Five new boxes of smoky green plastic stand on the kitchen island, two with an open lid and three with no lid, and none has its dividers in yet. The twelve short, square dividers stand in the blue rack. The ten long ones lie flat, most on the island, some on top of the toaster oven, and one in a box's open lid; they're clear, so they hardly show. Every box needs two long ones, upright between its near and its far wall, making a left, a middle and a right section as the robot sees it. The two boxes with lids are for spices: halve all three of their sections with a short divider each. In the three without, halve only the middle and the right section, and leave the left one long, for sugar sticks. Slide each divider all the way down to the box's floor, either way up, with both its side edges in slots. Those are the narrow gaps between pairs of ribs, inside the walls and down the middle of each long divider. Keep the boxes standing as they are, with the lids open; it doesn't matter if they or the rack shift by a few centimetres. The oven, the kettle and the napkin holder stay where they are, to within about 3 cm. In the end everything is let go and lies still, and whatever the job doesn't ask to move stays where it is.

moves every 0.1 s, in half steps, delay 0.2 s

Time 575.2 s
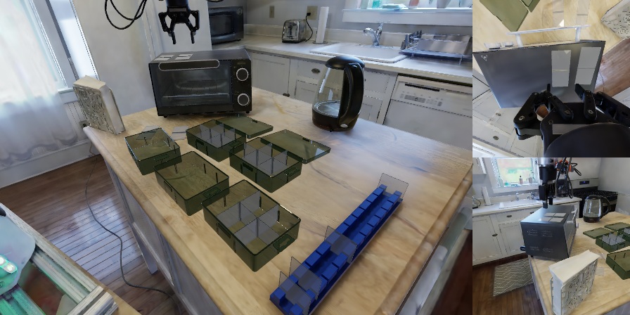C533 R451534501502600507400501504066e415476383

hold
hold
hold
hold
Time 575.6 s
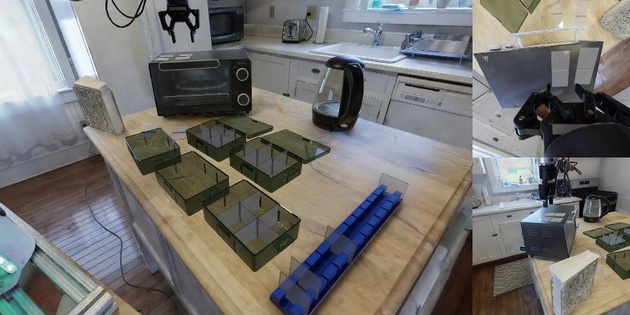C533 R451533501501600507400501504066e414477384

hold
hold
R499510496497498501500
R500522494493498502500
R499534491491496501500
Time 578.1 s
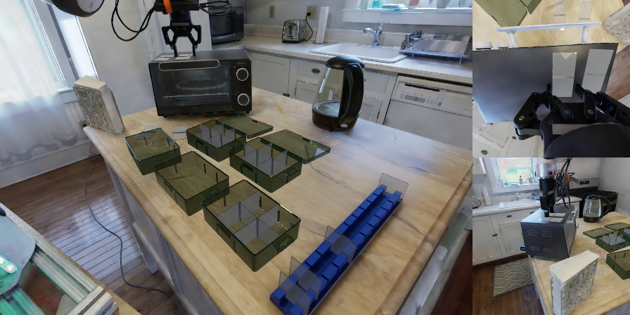C533 R451545500500600500400500501066e415483387

R498500493498502499474
R497502495498502499478
R499506496498502499487
R499506496498502499490
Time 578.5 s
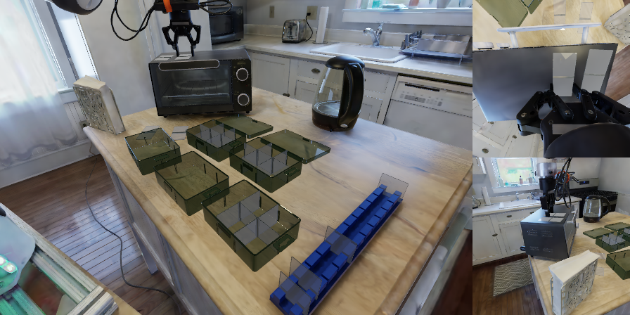C533 R451544500500600501400500501050e415482386

R499506496498502499490
R499506496498500499490
R499506497
R499506497
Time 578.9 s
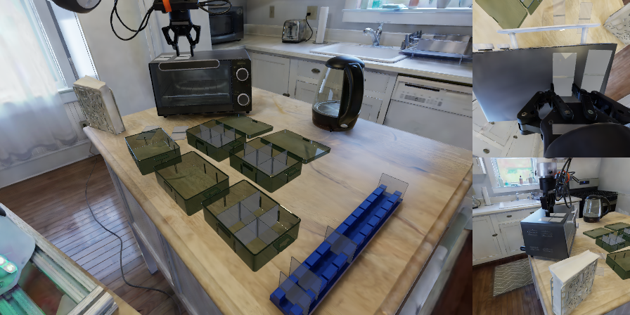C533 R451544500501600501400501502050e415482386

R499506497
R499506497
R499506497
R499506497
R499506497
R499506497
R499506497
R499506497
R499506497
R499506497
R499506497
R499506497
R499506497
R499506497
R499506497
R499494497
R499482497
R495454488
R492426480
R481420456
R468420435
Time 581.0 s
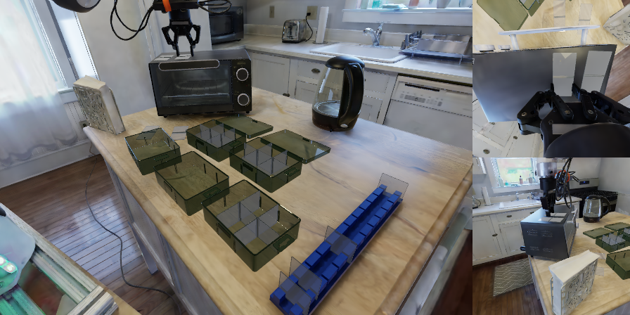C533 R451543499501600499400501502050e415479384

R463434427
R455454416
R451470411
R447482403
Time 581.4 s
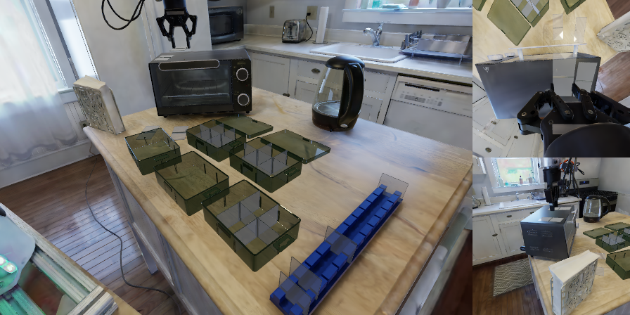C533 R449535490502600499400502501050e415469376

R457484425
R459482426
R454478426506500502490
R450476421508500502490
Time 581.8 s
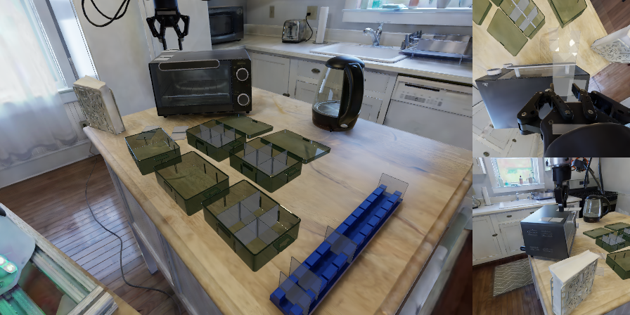C533 R444536478501600497400501501050e413457365

R462472442508498502490
R463470438506496500490
R461470437508496501490
R456470429508494501490
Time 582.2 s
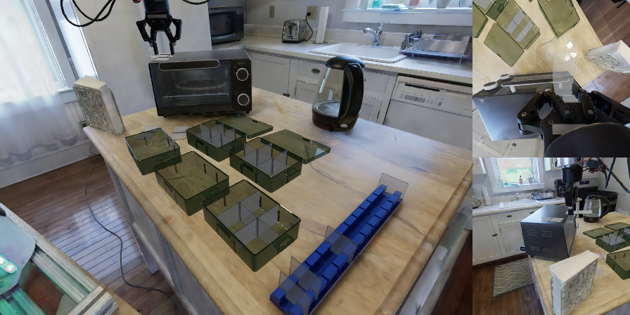C533 R439537466500600496400500503050e407449355

R465466451509494499490
R466472449509494499490
R462480450511494499490
R459488445511494499490
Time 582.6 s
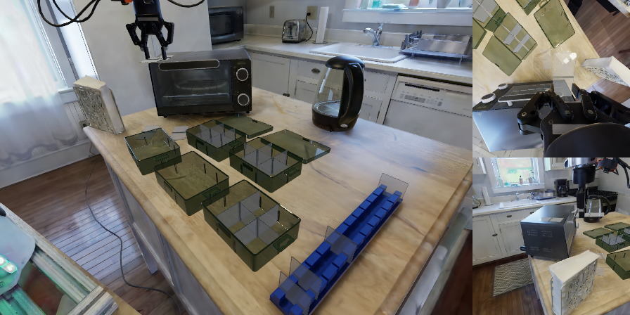C533 R435538455500600496400500503050e397443348

R461504445511494499490
R463516452509494497490
R465524459511492497490
R469532467511492497490
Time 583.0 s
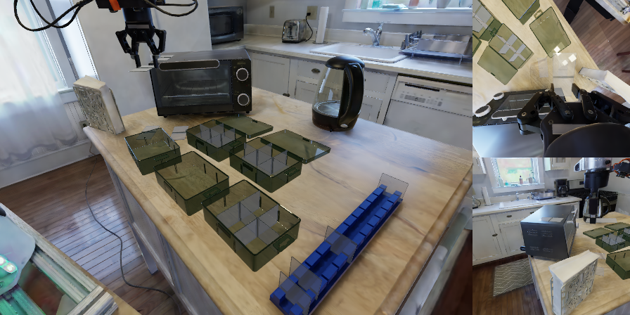C533 R429545442499600495400499503050e386439342

R471536472511492497490
R474538477511492497490
R482514496513494500490
R481514500513494500490
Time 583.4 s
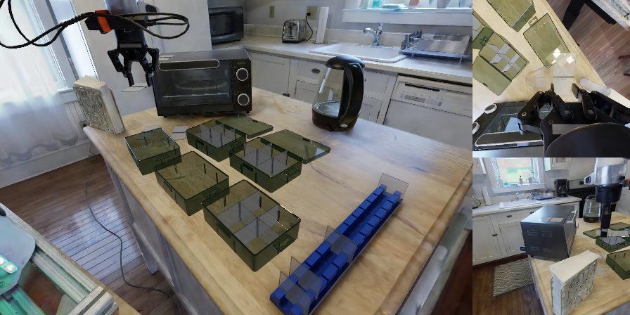C533 R425556433500600495400500502050e380438340

R480518502513492500490
R478528497513492500490
R480512508513492500490
R479516508511492499490
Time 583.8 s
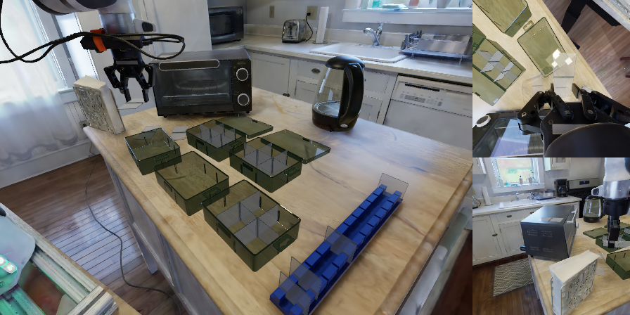C533 R423565426500600495400500503050e378437339

R476520509513492500490
R473528506513492500490
R477516514513492500490
R479512519511492499490
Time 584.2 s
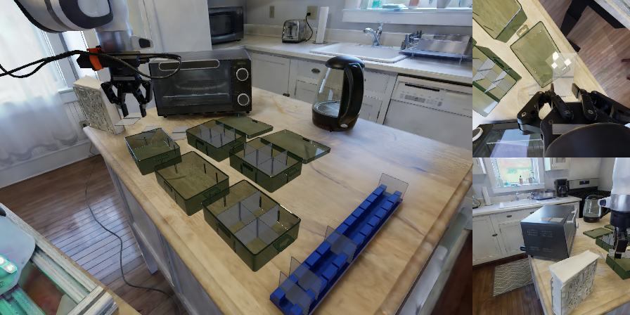C533 R421573420500600495400500503050e377437339

R481506527511492499490
R483504532512492502490
R483502534512492502490
R485500539512492502490
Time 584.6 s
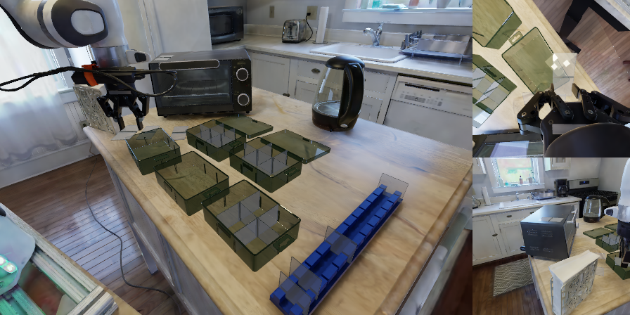C533 R419579414501600495400501502050e377437339

R485496546512492502490
R485494548510492501490
R487488553510492503490
R490488558510492501490
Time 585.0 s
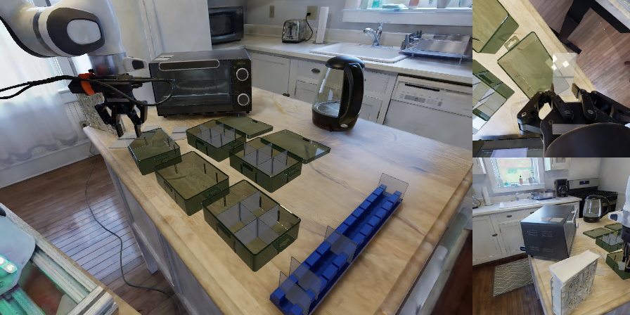C533 R418583411501600496400501502050e377437339

R493490561510492501490
R493492561510492501490
R492496558510494503490
R492496558510496503490
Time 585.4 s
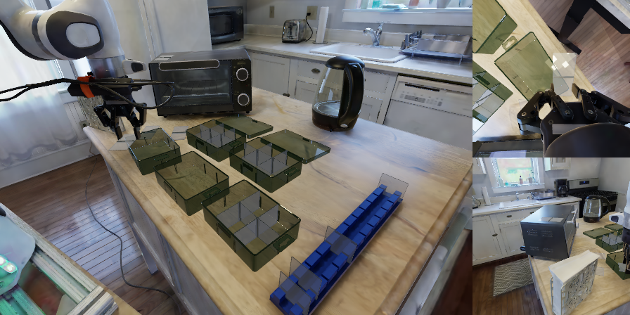C533 R418584411502600496400502501050e378437339

R490494556510496503490
R489494555509496505490
R489494553509496505490
R489494553509496505490
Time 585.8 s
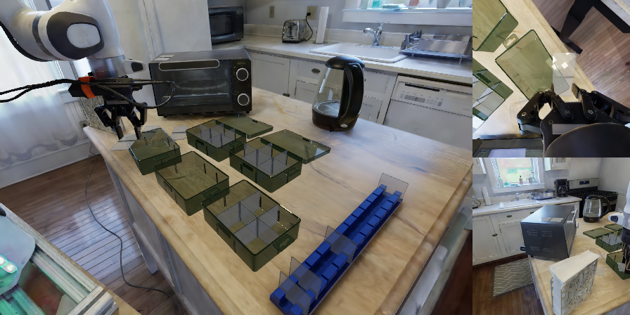C533 R418584412502600497400502501050e378437339

R490494551507496504490
R488494549507496504490
R488494549507496504490
R488494549507498504490
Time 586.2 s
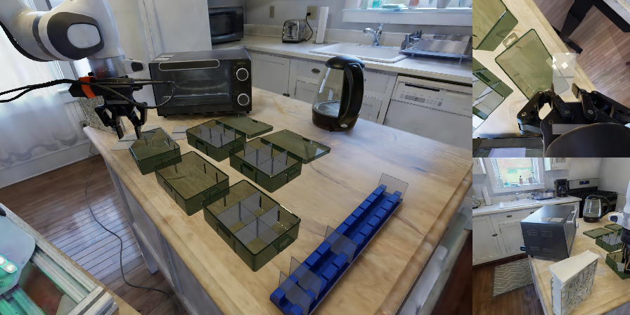C533 R418584412502600497400502500050e378437339

R489494547507498504490
R489494547507498504490
R489494547507498504490
R489494547507498504490
R489494547507498504490
R489494547507498504490
R490494545507498504490
R490494545507498504490
R490494545507498504490
R490494545506498506490
R490494545506498506490
R490494545506498506490
R500500500500500500490
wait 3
R500490500
R500480500
R497466510
R496452520501498503490
R493460534503496503490
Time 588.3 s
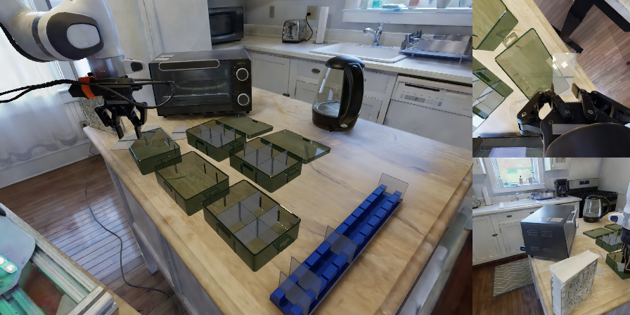C533 R418584412503600497400503501050e378437339

R494466546506494502490
R494474553507492504490
R492478556507494504490
R493482561509494505490
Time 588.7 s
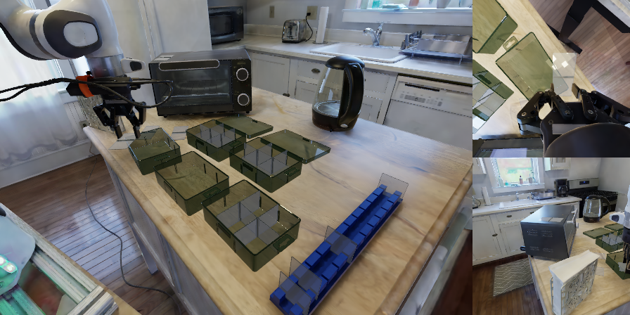C533 R418583411502600497400502502050e377437338

R494482559507494504490
R495488555507494504490
R498490552508494502490
R499492550508494502490
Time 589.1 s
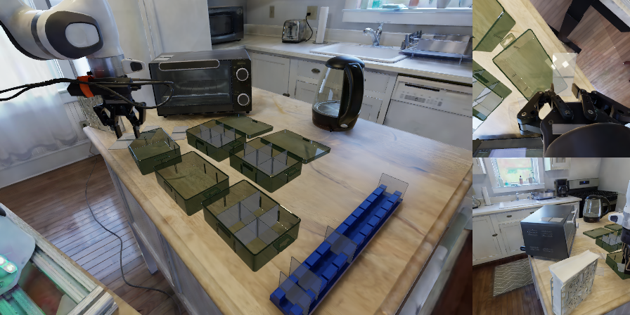C533 R417584413501600497400501501050e378437339

R500494546506496502490
R498494546506496502490
R498494546508498502490
R497494543507498504490
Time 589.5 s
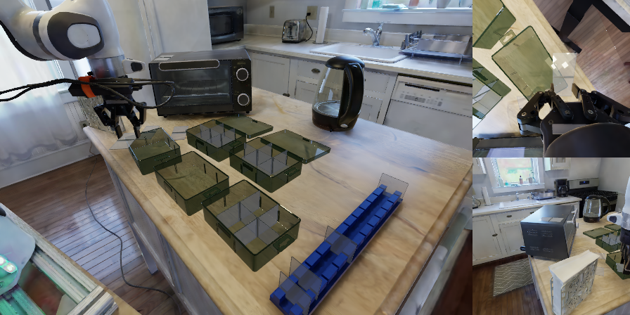C533 R417584413502600497400502500050e379438339

R497494543507498504490
R497494543507498504490
R497494543507498504490
R497494543507498504490
R497494543507498504490
R497494543507498504490
R497494541507498504490
R497494541505498504490
R497494541505498504490
R497494541505498504490
R500500500500500500490
hold
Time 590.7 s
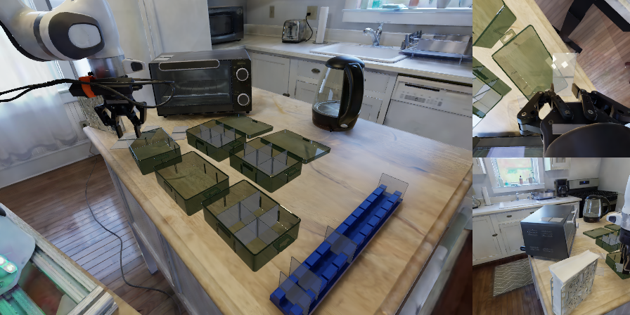C533 R417584414502600497400502500050e379438339

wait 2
R500498500
R500496500
R500488500
R499480502
R499472502
R498464506
R499458508
R500452515
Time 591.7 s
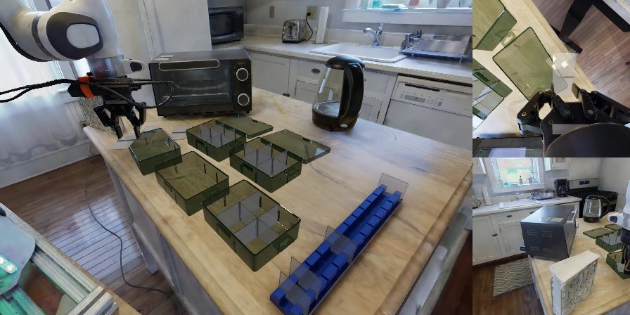C533 R417584412502600497400502501050e377437339

R500452521
R498456525504494499490
R498460527504494499490
R498464527504494501490
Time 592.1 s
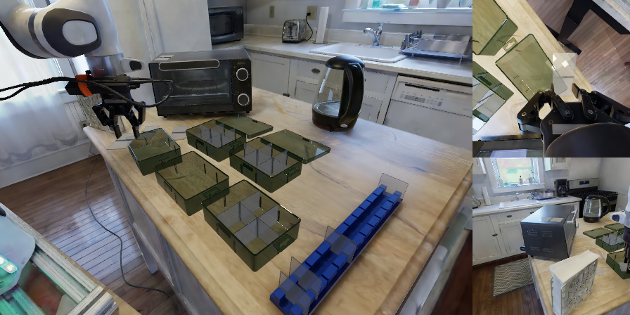C533 R418582410502600496400502502050e375437338

R498466527504494501490
R498468527504494501490
R498470527
R499476523
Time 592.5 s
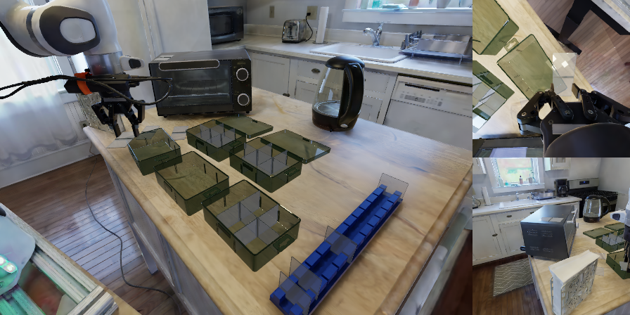C533 R417580411502600496400502501050e373437337

R500486515
R500496506
hold
R501506498
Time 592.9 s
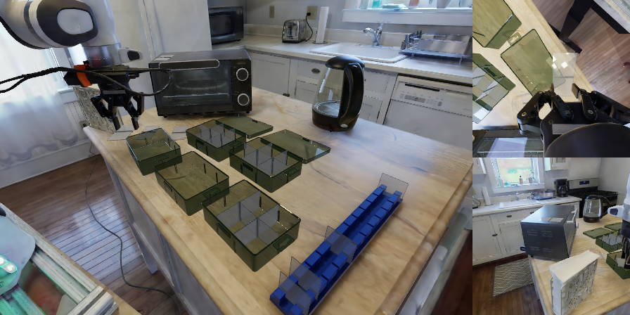C533 R417577414503600498400503499050e371437336

R499506497
R498506499
R498506499
R498506499
R498506499
R500504500
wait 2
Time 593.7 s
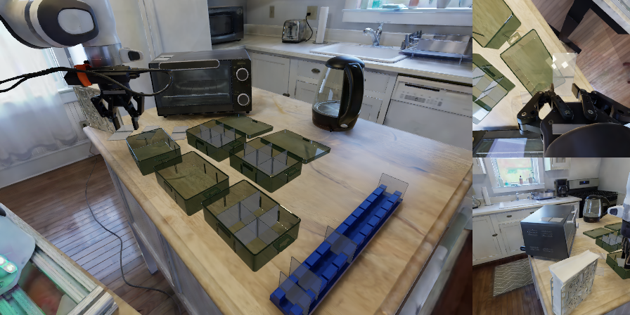C533 R417577414502600497400502499050e372437336

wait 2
R503500505
R502500507
R503500516504500499490
R502502520
R503502524
R502502528504500501490
R501502530
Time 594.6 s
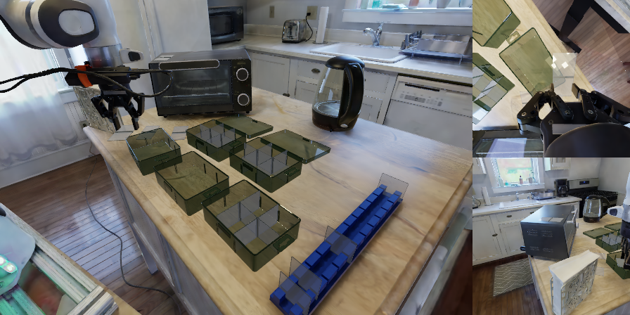C533 R417578414501600498400501499050e373437337

R501502530504500501490
R503502524
R503502518
R504502514
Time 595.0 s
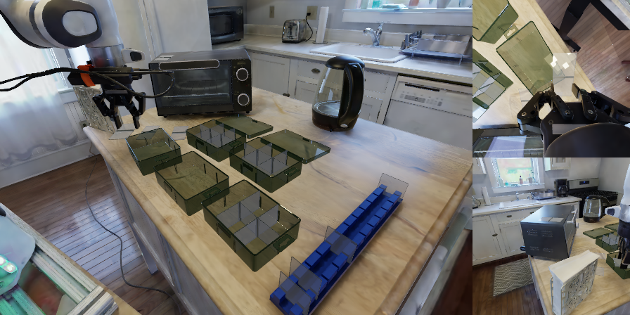C533 R417578417500600500400500499050e375437337

R503500511
R503500509
R504500508
R503500505
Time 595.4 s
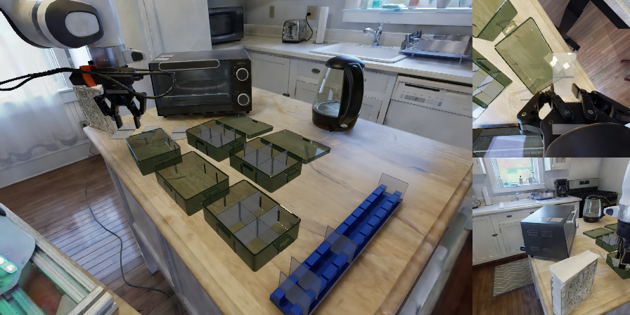C533 R417578418500600500400500499050e376437338

hold
hold
hold
hold
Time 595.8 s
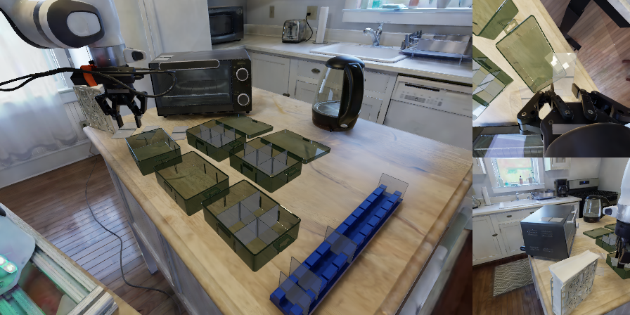C533 R417578419500600500400500499050e376437338

hold
R498500499
hold
R499508497
R499514497
R499514497
R499518497
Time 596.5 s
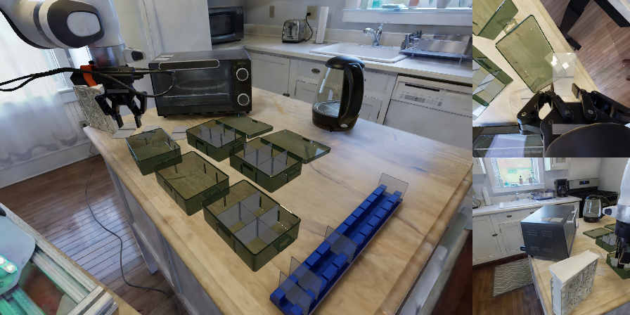C533 R417578419501600500400501499050e377437339

R499520496
R497520495
R497520495
R497518495
